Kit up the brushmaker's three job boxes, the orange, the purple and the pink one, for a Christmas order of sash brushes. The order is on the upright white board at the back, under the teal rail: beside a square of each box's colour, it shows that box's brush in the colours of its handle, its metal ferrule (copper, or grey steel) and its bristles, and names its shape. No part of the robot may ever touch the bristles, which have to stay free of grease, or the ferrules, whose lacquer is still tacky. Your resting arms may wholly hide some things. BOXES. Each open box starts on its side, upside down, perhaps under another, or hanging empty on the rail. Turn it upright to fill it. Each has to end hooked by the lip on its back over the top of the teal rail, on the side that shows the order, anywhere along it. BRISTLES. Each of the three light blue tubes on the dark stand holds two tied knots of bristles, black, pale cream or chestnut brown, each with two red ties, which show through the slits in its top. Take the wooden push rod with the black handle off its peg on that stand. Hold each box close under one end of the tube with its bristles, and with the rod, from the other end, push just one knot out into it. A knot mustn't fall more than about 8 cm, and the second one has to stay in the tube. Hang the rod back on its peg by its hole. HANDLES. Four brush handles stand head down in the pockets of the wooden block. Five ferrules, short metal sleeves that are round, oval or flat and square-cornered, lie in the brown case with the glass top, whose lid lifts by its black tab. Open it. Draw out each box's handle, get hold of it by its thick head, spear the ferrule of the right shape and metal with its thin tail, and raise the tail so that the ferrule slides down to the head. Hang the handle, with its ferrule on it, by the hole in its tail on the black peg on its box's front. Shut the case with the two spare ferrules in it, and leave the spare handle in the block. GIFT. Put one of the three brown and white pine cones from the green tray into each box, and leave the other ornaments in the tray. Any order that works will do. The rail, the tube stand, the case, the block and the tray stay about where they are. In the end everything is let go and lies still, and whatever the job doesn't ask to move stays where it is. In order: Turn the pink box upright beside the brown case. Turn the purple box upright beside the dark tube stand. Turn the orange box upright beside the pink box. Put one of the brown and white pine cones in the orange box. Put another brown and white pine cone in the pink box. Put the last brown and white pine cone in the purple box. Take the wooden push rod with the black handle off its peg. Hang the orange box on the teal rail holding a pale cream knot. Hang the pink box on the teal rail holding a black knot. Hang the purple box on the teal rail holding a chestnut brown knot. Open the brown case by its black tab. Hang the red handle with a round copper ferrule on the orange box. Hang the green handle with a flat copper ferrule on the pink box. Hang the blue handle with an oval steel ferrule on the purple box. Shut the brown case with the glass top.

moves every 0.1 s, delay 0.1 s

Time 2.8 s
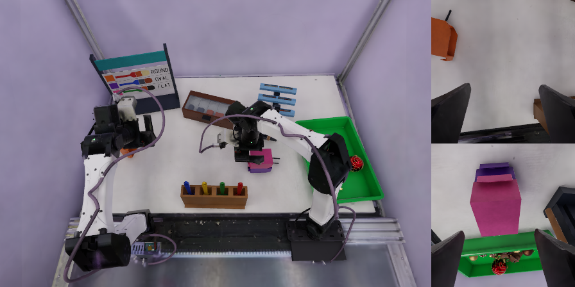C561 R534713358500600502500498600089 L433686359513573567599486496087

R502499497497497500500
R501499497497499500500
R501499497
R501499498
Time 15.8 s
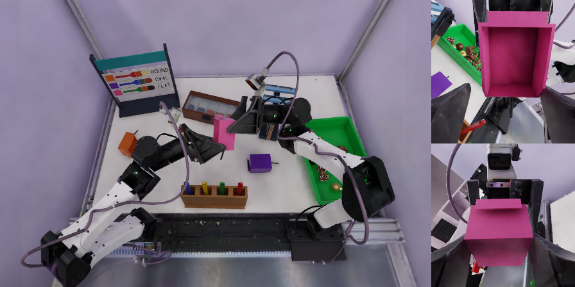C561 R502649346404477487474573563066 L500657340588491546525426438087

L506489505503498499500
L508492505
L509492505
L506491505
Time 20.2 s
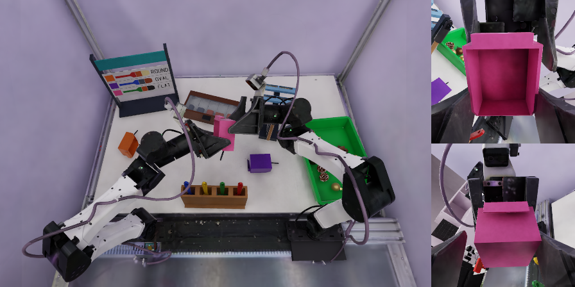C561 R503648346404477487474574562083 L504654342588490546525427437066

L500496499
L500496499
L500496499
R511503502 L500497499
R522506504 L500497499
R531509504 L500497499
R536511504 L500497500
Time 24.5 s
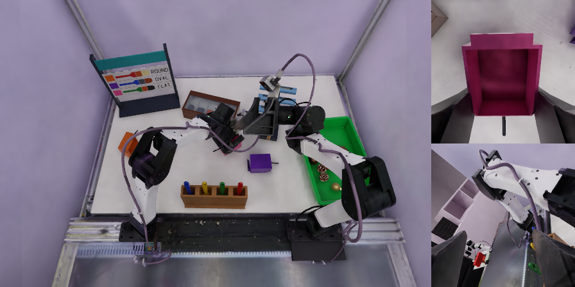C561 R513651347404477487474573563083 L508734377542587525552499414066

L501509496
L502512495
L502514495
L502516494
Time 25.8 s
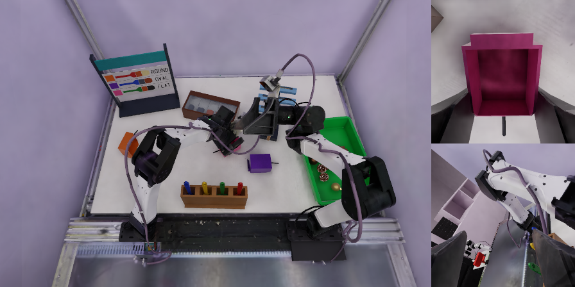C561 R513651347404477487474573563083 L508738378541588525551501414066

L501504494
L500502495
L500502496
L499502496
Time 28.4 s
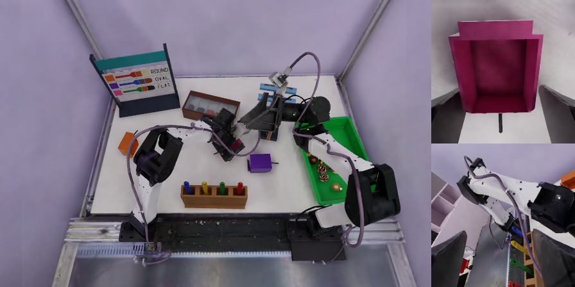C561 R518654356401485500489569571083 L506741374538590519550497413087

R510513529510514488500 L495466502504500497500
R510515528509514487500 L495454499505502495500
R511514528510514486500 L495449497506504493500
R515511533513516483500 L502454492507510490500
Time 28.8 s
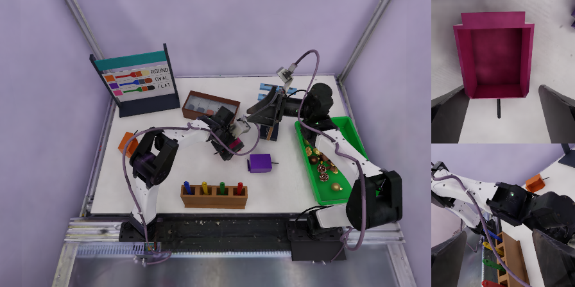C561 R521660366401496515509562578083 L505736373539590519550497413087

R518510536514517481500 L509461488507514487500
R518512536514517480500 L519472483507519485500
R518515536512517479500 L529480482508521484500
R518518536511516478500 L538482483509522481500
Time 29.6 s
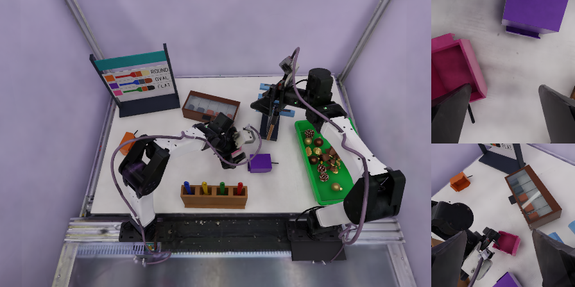C561 R532668388417524550556531577083 L515730360560580507521493402087

R510504522508509485500 L535484496509514482500
R507501520507507487500 L530488497507512485500
R504498518508506488500 L526493496506511487500
R503496516507505490500 L523496496505510489500
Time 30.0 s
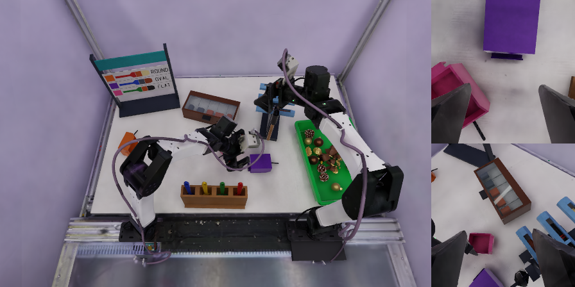C561 R537672395428533561568517571083 L522728358569572503509496400087

R500493511506502493500 L517497497504508491500
R498491510505501495500 L513496499504506493500
R497490509505501496500 L511493501504504494500
R496491509505501496500 L509493502504503494500
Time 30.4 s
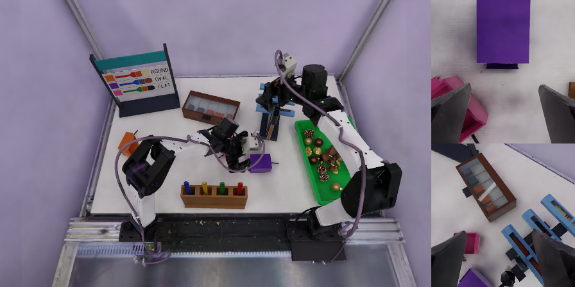C561 R539674398435538566573508567083 L525729357572569500504496400087

R496492509505501496500 L509494502504503495500
R496491510505501496500 L508494501504503495500
R495489508505500497500 L507494501503502496500
R494488506504499499500 L505496501502502497500
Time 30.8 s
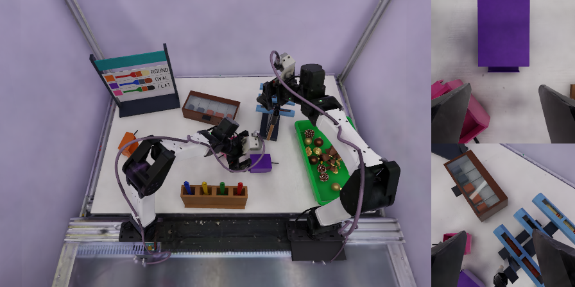C561 R541675400440540569576503565083 L526728357574567500502498400087

R492487503504497500500 L503497501
R491487502503497501500 L501498501
R490487502503497502500
R490486501503497502500
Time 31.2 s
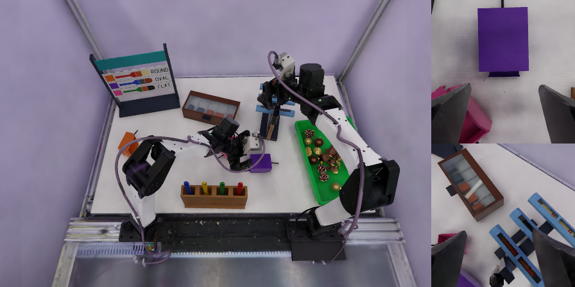C561 R541675401441541570577501564083 L527728357576565500501500400087

R491488501503497502500
R494492500502497502500
R496496500
R497498500
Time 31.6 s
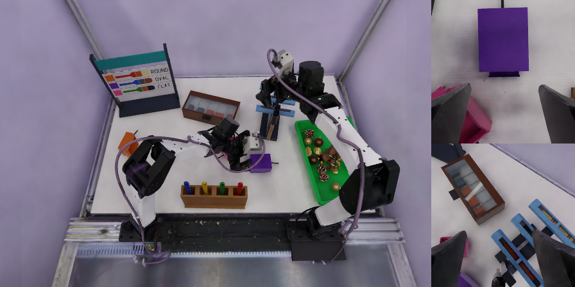C561 R540672402440539570576500565083 L527728357576565500501500400087

R498498500
R499498500
R500498500
R500498501
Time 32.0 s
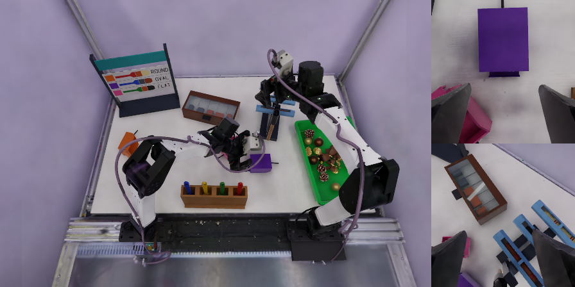C561 R539672401439538569575501566083 L527728357576565500501500400087

R501498501
hold
hold
hold
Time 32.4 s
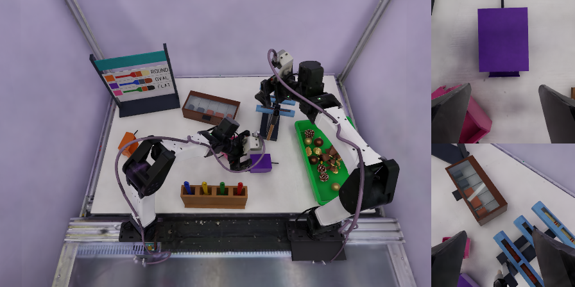C561 R539672401438538569575500567083 L527728357576565500501500400087

L508506500500499500500
L516511500
L516511501
L520512502
L521506507502497498500
L523501511504496497500
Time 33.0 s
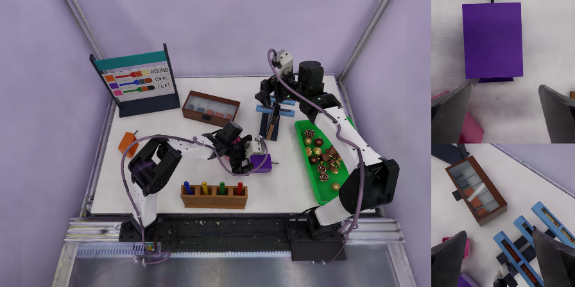C561 R539672401438538569575500567083 L529733354574567497499497400087

L520499511504496497500
L518498511503496497500
L517498511503497497500
L518498511503497497500
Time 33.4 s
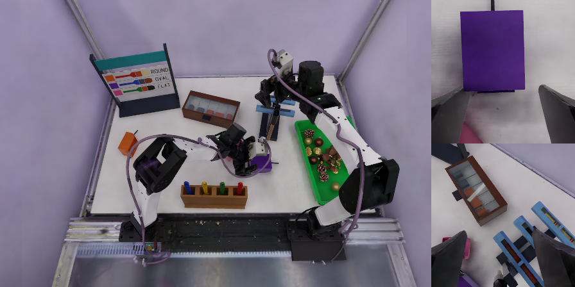C561 R539672401438538569575500567083 L533735355574567498500497400087

L518500510503497497500
L518500509503497498500
L517498509503497498500
L514496509503497497500
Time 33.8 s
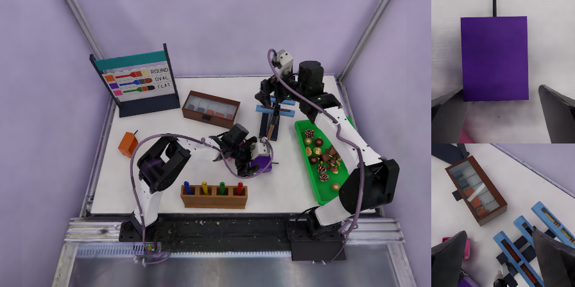C561 R539672401438538569575500567083 L535737355574567498500497400087

L512494509503498497500
L510494509503498497500
L509495508503498498500
L509495508503498498500
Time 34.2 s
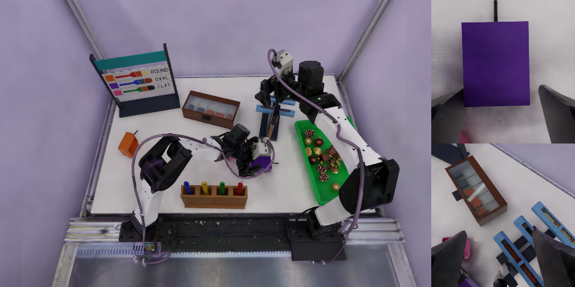C561 R539672401438538569575500567083 L536737355575566499500497400087

L508495507503498498500
L506496505
L503498503
L501500501
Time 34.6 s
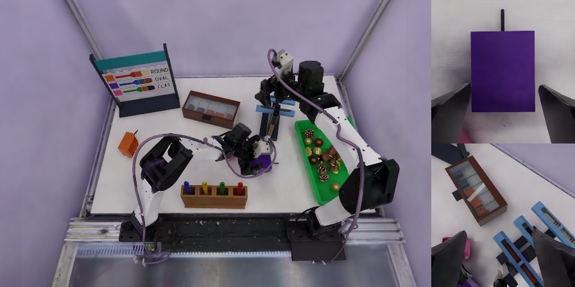C561 R539672401438538569575500567083 L538736357576565501502500400087

L500501501
hold
hold
hold
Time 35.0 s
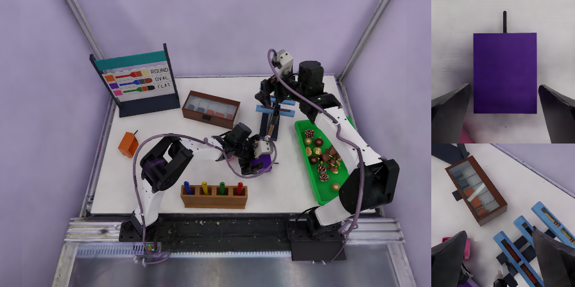C561 R539672401438538569575500567083 L538736358576565502502500400087

hold
hold
R499499486499498505500 L500499499500500500460
R498498472499496511500 L500500499500500500460
R496498458499493517500 L500500499500500500460
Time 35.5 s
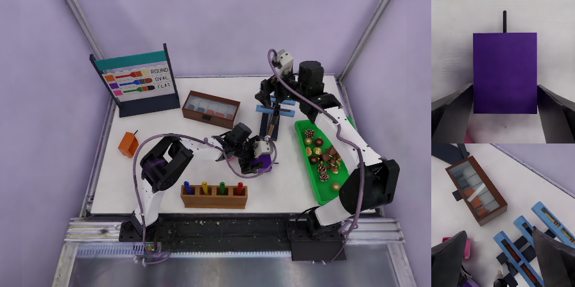C561 R538672400437537569574501567083 L538736358576565502502500400071

R494496451499491521500 L499500499500500500460
R494494461499492519500 L499500499500500500460
R492494461498491520500 L499500499500500500460
R491496460497490520500
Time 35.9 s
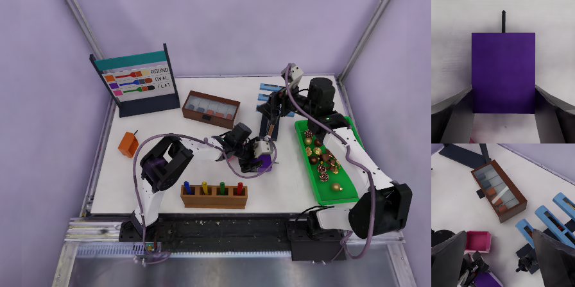C561 R538670387429526565569512571083 L538736358576565502502500400066

R492501462496491518500
R492498459497490519500
R492496458497490520500
R494499462497490518500
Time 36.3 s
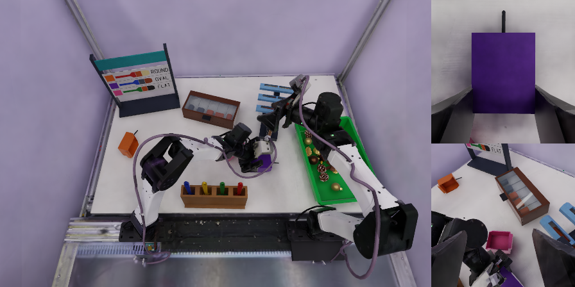C561 R537669375420514559560524576083 L538736358576565502502500400066

R494498460496490519500
R494496458496489520500
R494499461495490518500
R494497459495489518500 L499488499
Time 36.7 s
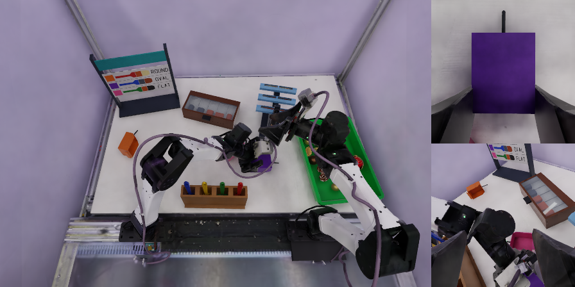C561 R536668362415500552549534580083 L538736358576565502502500400066

R494495458496489519500 L499475499
R495499463495490517500 L499471499
R494498461494489518500 L495457499497499495490
R493493460494488520500 L493445500495498489490
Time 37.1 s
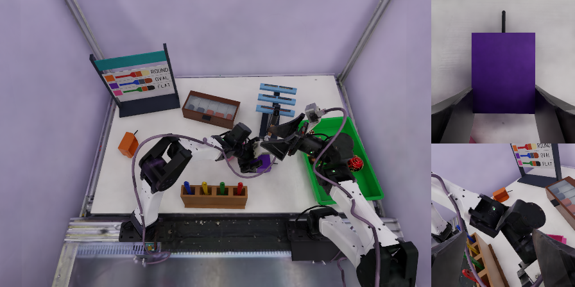C561 R535666349411486543534542584083 L537735357575566501503499400066

R493496469494490516500 L494450501495498489490
R492497474494490515500 L487450498492498486490
R490494480494491515500 L479457496489498485490
R490497483494492514500 L476463493488498485490
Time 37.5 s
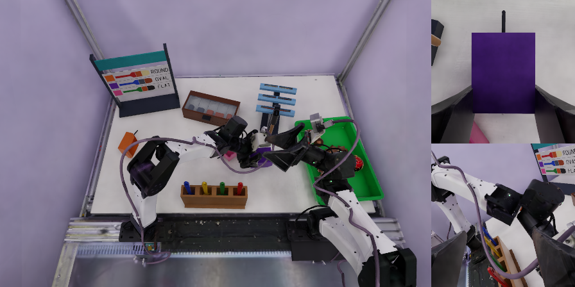C561 R533664339410472535519546587083 L536722357581559502505496400066

R489499492493494511500 L475456494489498483490
R490498501493498509500 L478448495490499480490
R490499507493500507500 L478447494491500480490
R488500510493502505500 L476447493491500479490
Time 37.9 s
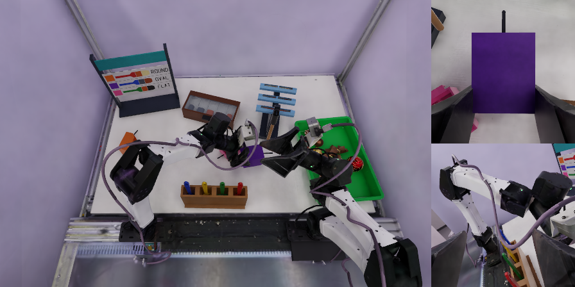C561 R530661334411464527507548587083 L527714355587549501510484402066

R487500513494503503500 L474448492490500480490
R487499515495503502500 L473450490490500480490
R491499515496504501500 L473449490490500480490
R495501515496505500500 L473449489491501481490
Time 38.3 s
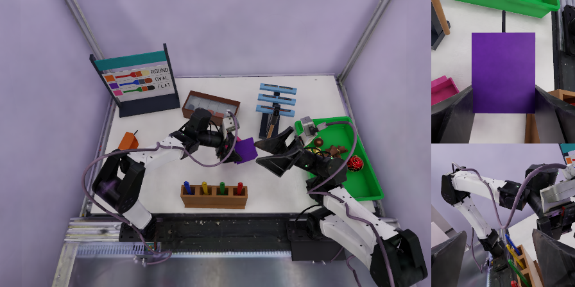C561 R526660334411462526503551586083 L518702354594534502511473404066

R498503512497504500500 L472448488490501481490
R498504510497504499500 L480459490493502485490
R498504510497503499500 L482459488493502486490
R498504509497503499500 L483458486492502486490
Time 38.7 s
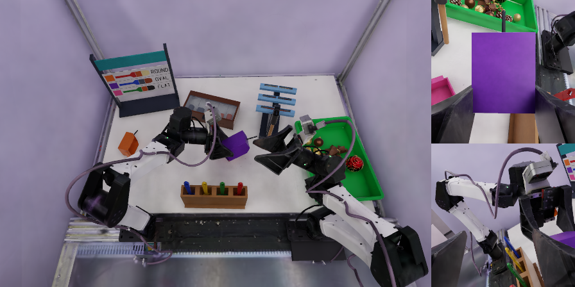C561 R525660335412462527504551586083 L510690353598519503509464407066

R498503508497502499500 L479454485491501485490
R498504506497502499500 L482461489494501488490
R499503504 L490458485494502488490
R500502501 L498460483493503489490
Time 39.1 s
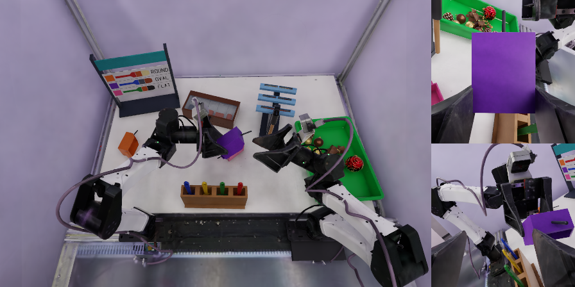C561 R525660338412463530506553584083 L506679349600507503505457410066

L500462481492503489490
L500463483493502490490
L500473488495502493490
L503478489496501494490
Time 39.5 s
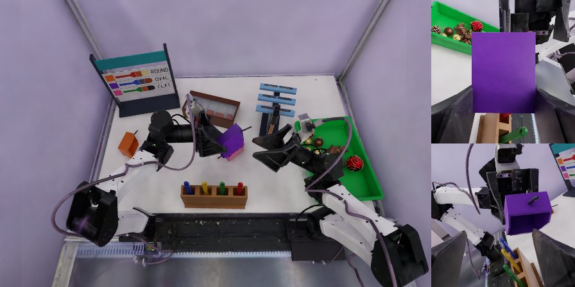C561 R525661338412464531507554584083 L505669345600497502500450413066

L504483491496501495490
L505484491497501495490
L504485493498500495490
L503486496498498496490
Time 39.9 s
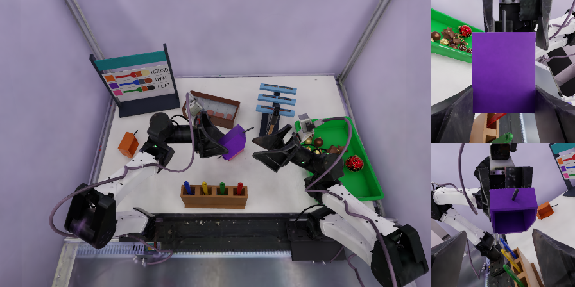C561 R525661338412464531507554584083 L507665342600493498494447415066

L503487497498498496490
L503487498498498496490
L503488499499498496490
L503490500499497497490
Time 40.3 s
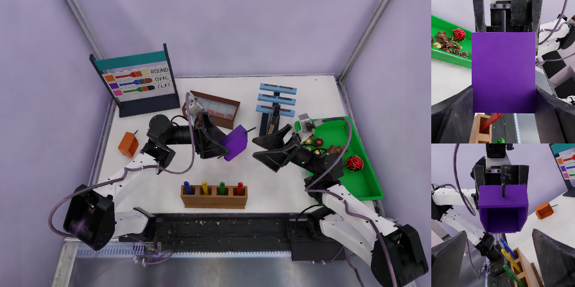C561 R525661338412464531507554584083 L508662340599490497492446416066

L502492502499497498490
L500494503500497498490
L500495504500497498490
L499495504500497499490
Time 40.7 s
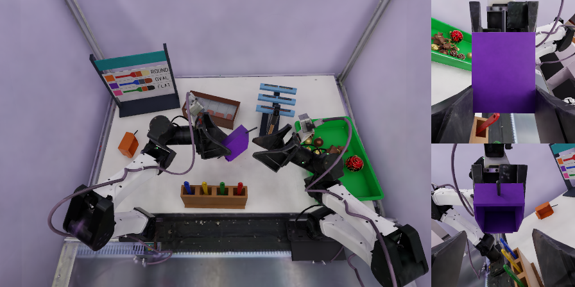C561 R525661338412464531507554584083 L509661339599488497491445417066

L500496504500497499490
L500497504
L500498503
L500499502
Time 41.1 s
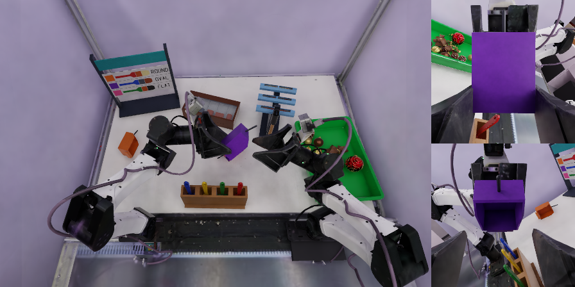C561 R525661338412464531507554584083 L509660340599488499492445417066

hold
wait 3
R497499501
R494499502
R492498504
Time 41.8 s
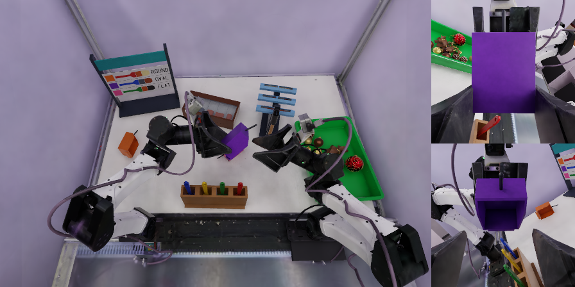C561 R525661338412463530507554584083 L509660340599487500493445417066

R491496505
R491495508
R492491509501504501500
R494491508501504502500
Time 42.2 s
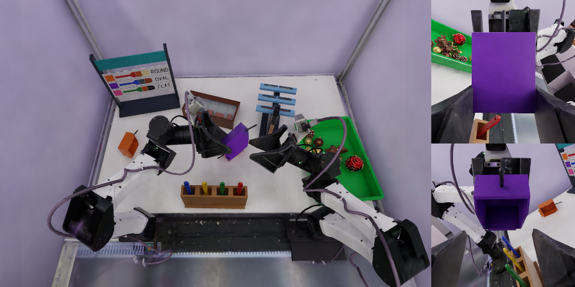C561 R522662337411464529505555584083 L509660340599488500493445417066

R497492508501504501500
R499495508500504501500
R500495507501503501500
R500495507
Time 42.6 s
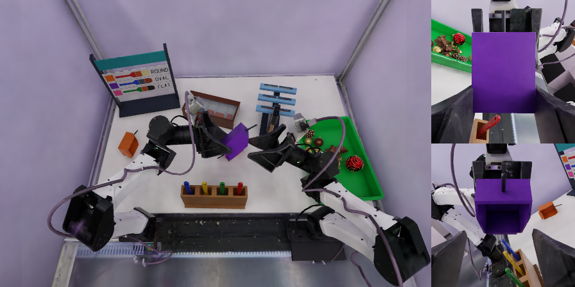C561 R521661338412464529505554584083 L509660340599488500493445417066

R500495506
R500494505
R501493503
R500496501
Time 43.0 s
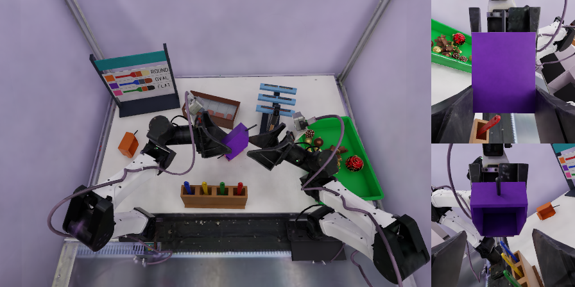C561 R521661339412464531507555583083 L509660340599488500493445417066

hold
hold
hold
hold
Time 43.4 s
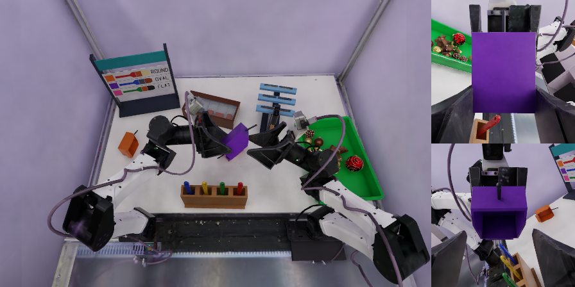C561 R521660340413463532507554584083 L509660340599488500493445417066

R494498501
R489496503
R486494505
R486496508
R489498508
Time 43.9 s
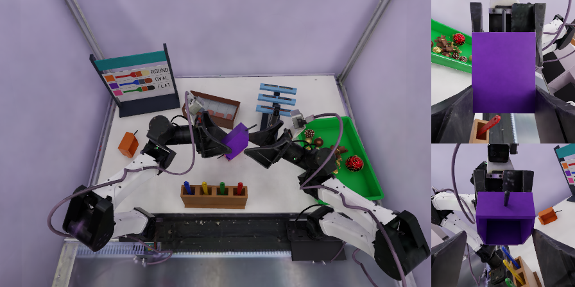C561 R518657340412462530505553585083 L509660340599488500493445417066

R493500506
R494499505
R494499504
R492500505
